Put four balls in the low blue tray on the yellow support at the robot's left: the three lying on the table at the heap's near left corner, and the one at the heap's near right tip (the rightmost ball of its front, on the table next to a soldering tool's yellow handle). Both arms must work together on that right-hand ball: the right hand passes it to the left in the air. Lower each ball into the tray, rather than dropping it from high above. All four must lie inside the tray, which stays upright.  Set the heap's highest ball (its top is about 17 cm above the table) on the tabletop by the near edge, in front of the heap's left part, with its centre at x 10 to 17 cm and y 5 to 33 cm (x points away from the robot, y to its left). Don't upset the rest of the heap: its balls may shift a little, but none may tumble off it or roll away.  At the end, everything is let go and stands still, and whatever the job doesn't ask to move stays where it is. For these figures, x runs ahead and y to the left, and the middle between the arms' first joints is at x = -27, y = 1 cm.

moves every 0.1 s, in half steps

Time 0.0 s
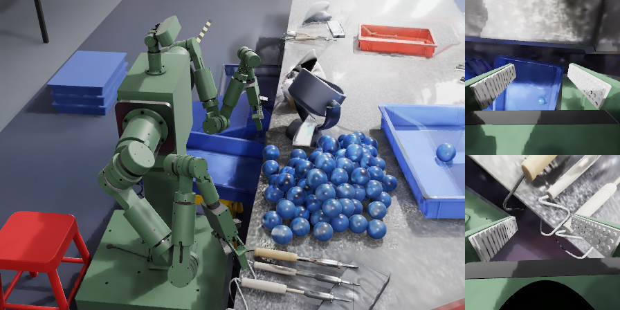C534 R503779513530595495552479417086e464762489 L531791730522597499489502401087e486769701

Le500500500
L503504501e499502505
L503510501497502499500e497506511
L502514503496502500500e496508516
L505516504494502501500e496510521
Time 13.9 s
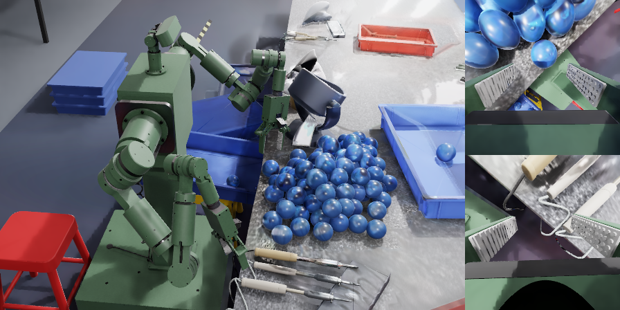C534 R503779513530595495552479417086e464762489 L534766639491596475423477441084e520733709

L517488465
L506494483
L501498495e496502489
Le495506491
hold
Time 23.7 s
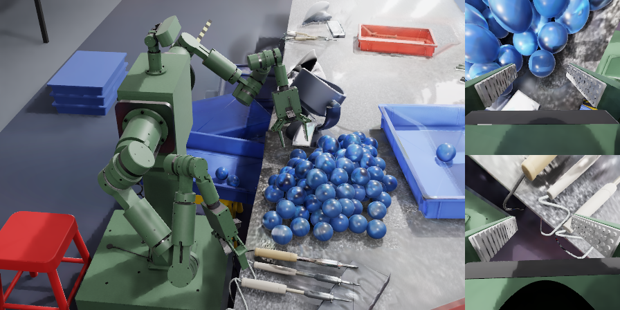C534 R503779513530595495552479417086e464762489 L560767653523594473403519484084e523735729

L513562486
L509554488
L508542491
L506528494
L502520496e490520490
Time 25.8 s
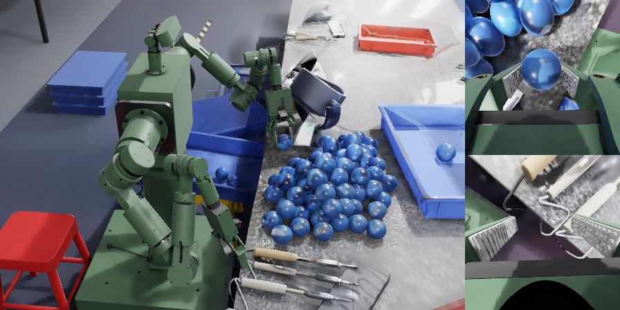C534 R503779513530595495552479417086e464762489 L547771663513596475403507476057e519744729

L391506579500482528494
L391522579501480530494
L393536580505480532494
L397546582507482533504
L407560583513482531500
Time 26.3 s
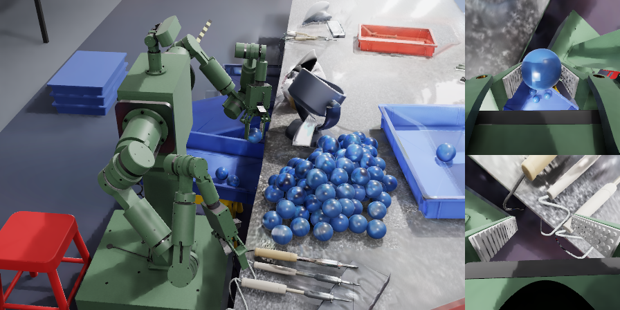C534 R503779513530595495552479417086e464762489 L518779685489597481411481458057e509757735

L417572584518482531500e458538584
L436588585523484528500e461526601
L458602591531486526500
L471604590531490522500
L480604594530492515500
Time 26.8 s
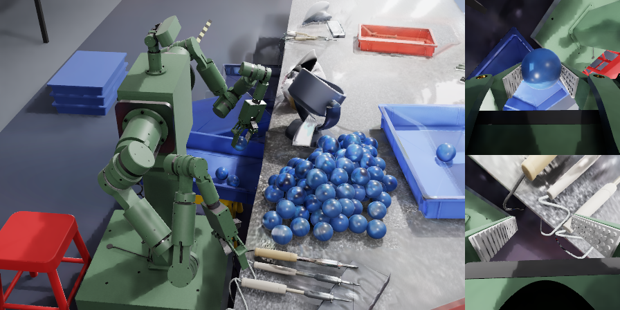C534 R503779513530595495552479417086e464762489 L505804709468595501423475442057e497765755

L488596604525494507500e453506582
L490588612520498502500e449498589
L493580621519498496500
L496576622517498493500
L497574624513500490500
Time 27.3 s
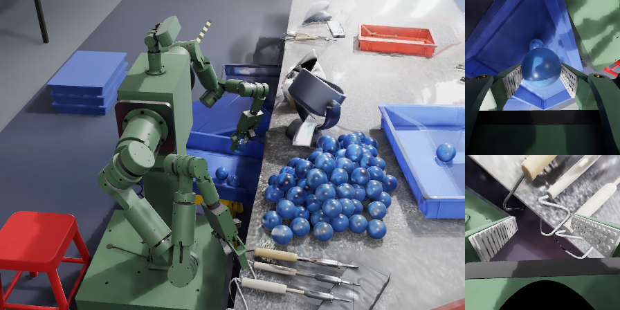C534 R503779513530595495552479417086e464762489 L504827739471594516424487437057e482764777

L497572624510502490500
L494580619510502490500
L493590612510500490500
L488602597509500492500
L486612584509500495500e443504514
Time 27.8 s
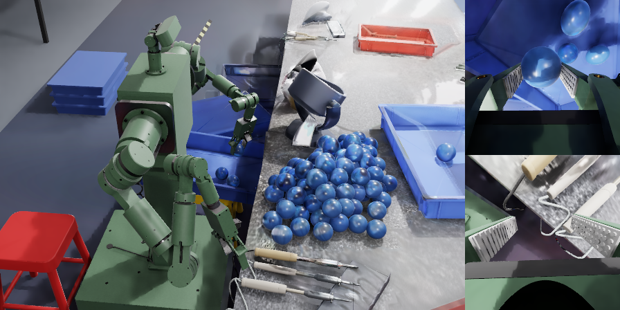C534 R503779513530595495552479417086e464762489 L504852767481595524422500437057e464759792

L487610563e459516496
L488604544503500498500
L490580527
L490558515
L495538507
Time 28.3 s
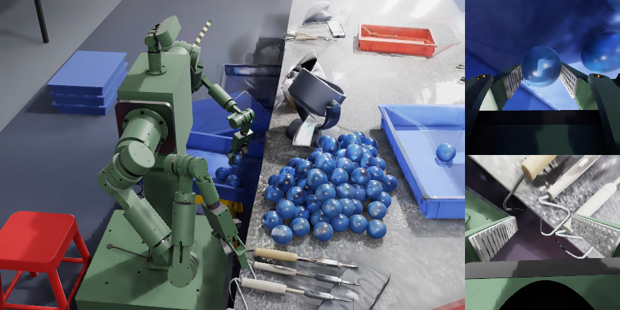C534 R503779513530595495552479417086e464762489 L502873776482595526422503437057e458763790

L498526504
L498512501
hold
hold
hold
R503496501502502499500 L500496500500500500528
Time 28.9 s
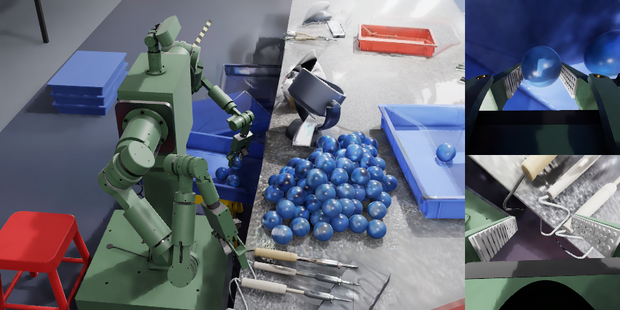C534 R503778513530595495552479417086e464762489 L502875776482595526422502437060e458763789

R506494503504504500500 L502492499500500500528
R513488506508508498500e499478470 L502480496500500500522
R518482508511512496500e496470461 L504468495500500500506
R523476508516516496500 L505440485
R530472515520520495500 L507414475498500501500
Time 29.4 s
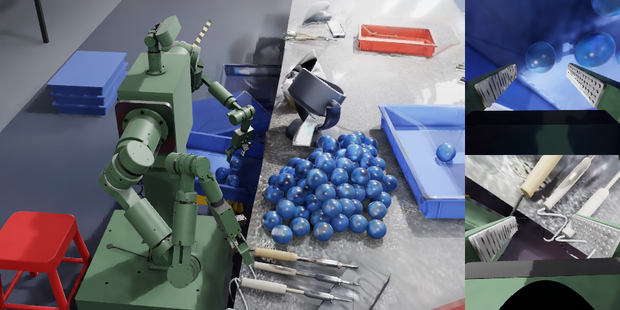C534 R507775515532595501544486411086e465758485 L502867774481595527422502437084e459761791

R535470521524526498500e511476482 L509396456495500503500
R540470526526530497500e509474479 L509384439496498505500
R539472524526534497500 L510390421494498506500
R539476528529534497500 L511400406492500507500
R537482532530534499500 L508410394492500509500
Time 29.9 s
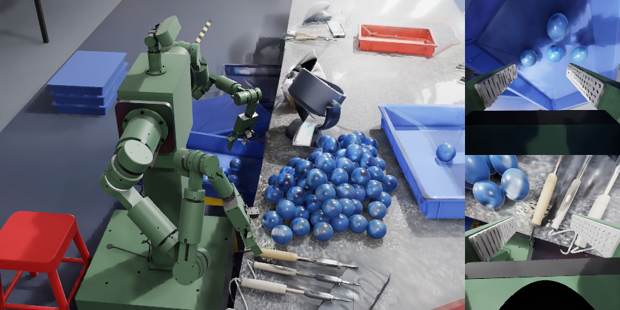C534 R518767523538591515512511401086e469755485 L503836754474594521423493436084e471762785

R535486533528534500500 L507420383490500510500e570538416
R532492532526534501500 L507426376487500510500e567538404
R529496534527536503500 L506430374487500510500
R524498530526536506500 L507426379485500506500
R521500525525536507500 L509420382481502504500
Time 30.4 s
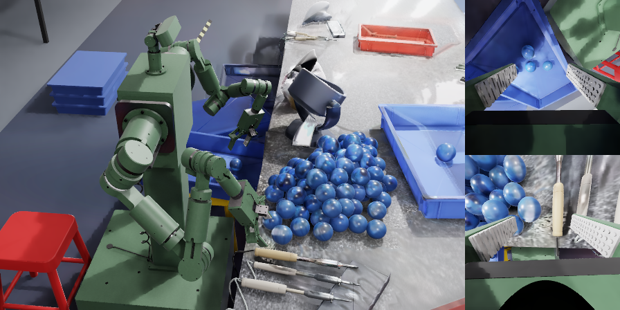C534 R526765531542587524478536409086e472758492 L503816722465593510425479438084e489769762

R517500522524536509500 L510412388478504499500
R514500520525536511500 L513406394475504493500
R513500515523536512500 L519400404470508485500e558462464
R511502512523536512500 L524392413467508479500e562448488
R509500511523534512500 L537396419470506476500
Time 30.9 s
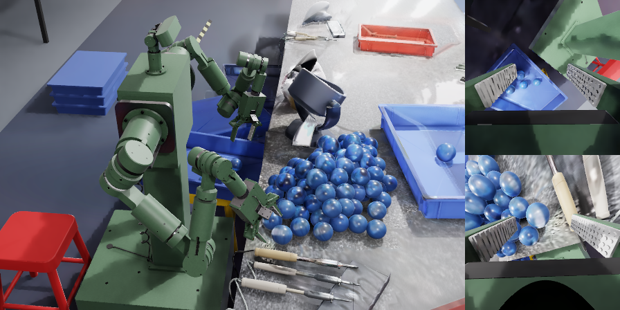C534 R530765535542586529445550433086e474761498 L508789696476596487419473449084e504761747

R508500509521534513500 L549402412471506473500
R508500509521536516500 L560410408473502476500
R507500508521536516500 L567416408474500478500e544448468
R507500508521536516500 L575424409475498477500e537454472
R506500506521536516500 L582430409476498479500
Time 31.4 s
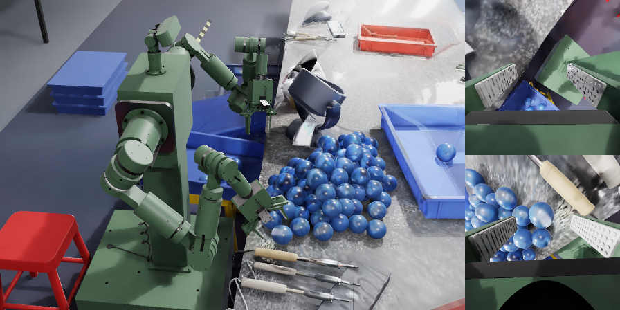C534 R531765537540586532420550467086e477761504 L526767671497593463413480455084e515750737

R506500506521536516500 L582436407477498483500
R505500504520536519500 L583442404478498485500
R505500504520534519500e506496503 L585448403478498485500
R505500504519534517500e504496500 L585452403477498488500
R503500501516534516500 L583458399477502492500
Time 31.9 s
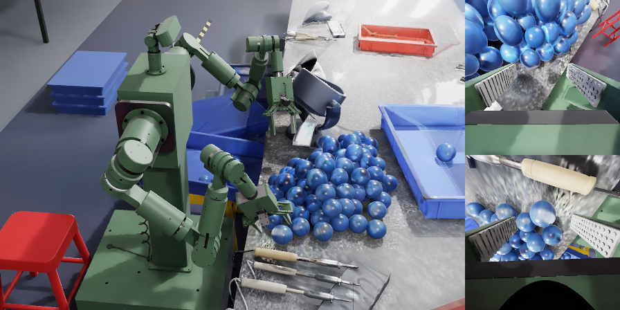C534 R533765538537586535407537506086e479761507 L549752644509582443411481458084e519743728

R504500502516530516500 L585462398477502492500
R501500502513526515500 L585466398476502495500
R501500502511522512500 L584468397477504497500
R503500501509518508500e498498488 L575474409480502498500
R500500500507514508500e496496481 L564478419480502498500e500476456
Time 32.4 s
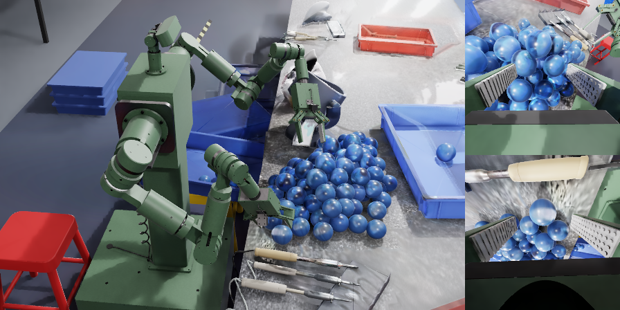C534 R533765539535586537408525530086e480760509 L571744617511568427409477465084e521736718

R499502498503510505500 L544486445486502499500
R500500500502506503500 L525492467493502500500
L512496484
Re497498490 L502498496
Re497498490
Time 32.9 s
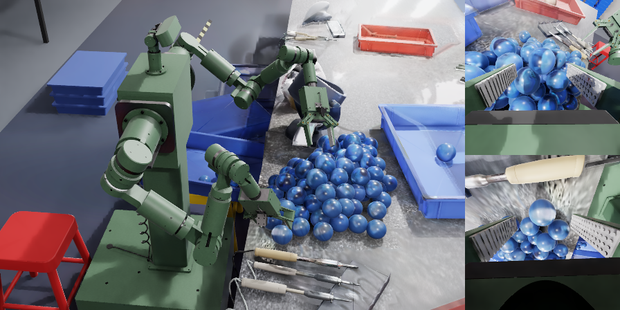C534 R533765539534587537408522533086e480760508 L576742611511564424409476467084e521734713

hold
hold
hold
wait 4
R506512503 L500508488
R510524506 L502516476
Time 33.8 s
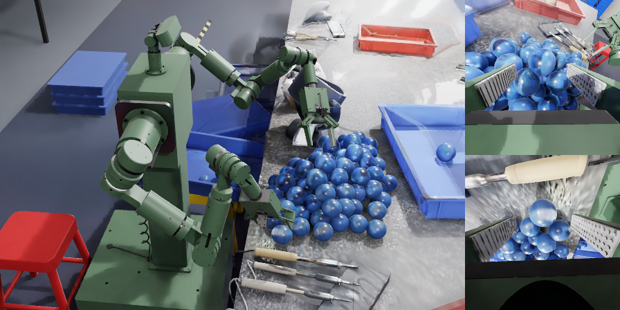C534 R534767539534587537408522534086e478761508 L576743609511564424409476467084e520734712

R513544511 L503530461
R519556517 L505542449
R516550516 L503538457
R512538514 L502528467
R508526509 L502520476
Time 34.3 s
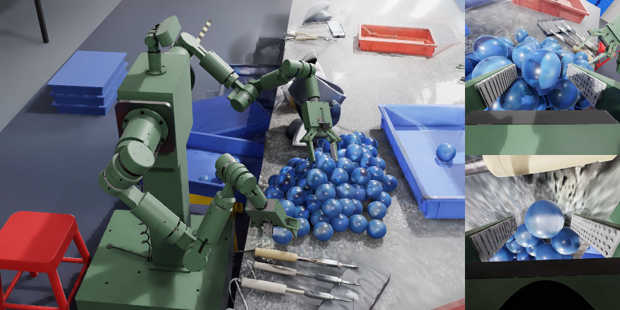C534 R538778542534587536408522534086e472767508 L578751600511564424409476467084e519734707

R504520507 L500514484
R502510503 L500508493
hold
hold
hold
R501502502500500500494 L499502498500500500494
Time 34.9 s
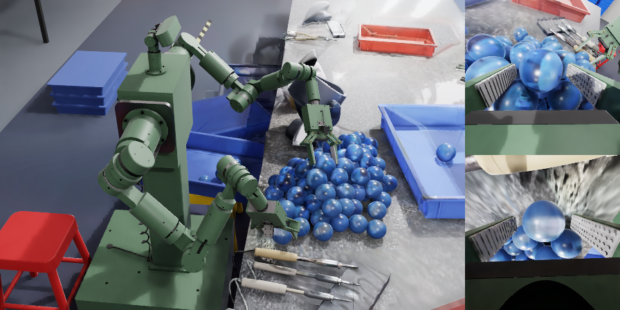C534 R539780543534587536408522534086e471768509 L578753598511564424409476467084e518734706

R501504502500500500494 L501504497500500500494
R501504502500500500487 L502504496501500502494
R501504502500500500487 L502502496500500500487
R500498500500500500487 L500496500500500500487
R498494497500500500487 L498494501500500500487
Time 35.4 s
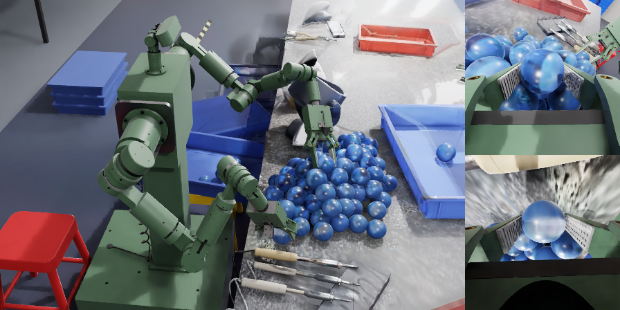C534 R539781543534587536408522533065e471768509 L578753597510564424409476467063e519733706

R494482494500500500487 L499482503500500500487
R491472492500500500487 L499476505500500500494
R482442492503500498487 L491458521500500500487
R474418492505498497487 L485444534502500499487
R478412522510496494487 L470452564506500499494
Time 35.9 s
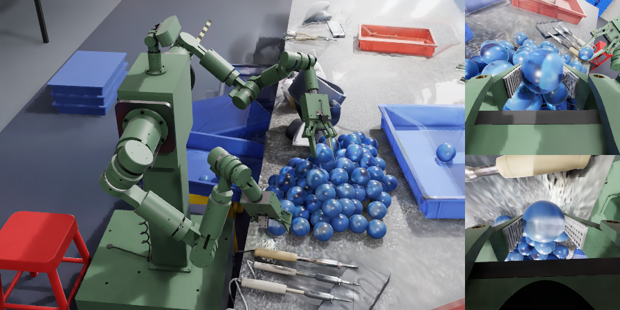C534 R533767542534585539408522533058e478763510 L575743604510565425408477467057e520732709

R481412552516494491487 L455466590508500498487
R493430592520490486494 L449490603508498498494e495542540
R503450623523490484494 L444510608511498498494e488548539
R503468634525490488494 L442524607510498501494
R504476636528492489504e475534561 L441534605508498502504
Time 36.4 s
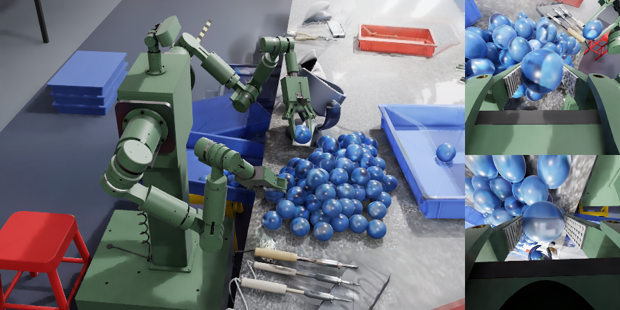C534 R533752571540570559408526531058e481762524 L559744632511572431409480464057e518743721

R505482638528494489500 L441550598509496504500
R503488639529494490500 L442562591508496507500
R503490639529494490500 L445576580507496508500
R505490638529494490500 L449590573506494506500
R505492638529494490500 L463588551503496505500
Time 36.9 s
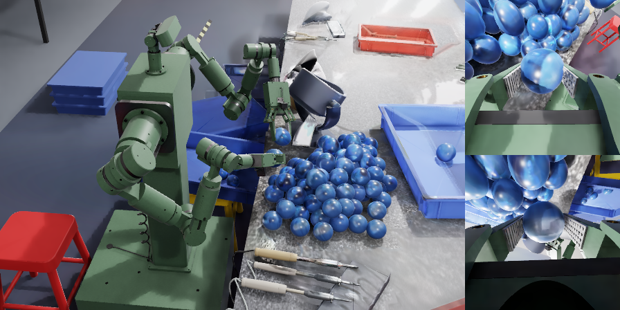C534 R535747609543546578410528533059e466773542 L545763654510577436411478460057e508759734

R505496638529496490500 L475584533503496505500
R503498623526496492500e419522567 L486566520
R501498606524496493500 L492550509
R501498573516498496500 L497534502
R501502546509498499500 L498524501
